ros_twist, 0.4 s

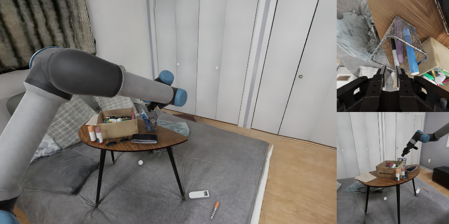R 814 -146 153, 44 42 -79, -79 60 -13, 18. Camera -145 -395 572, 90 14 -41, 14 -99 -2

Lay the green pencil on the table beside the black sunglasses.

twist: {linear: {x: 0.001, y: -0.001, z: 0.042}, angular: {x: -0.24, y: 0.17, z: 0.38}}
gripper: {position: 0.018}
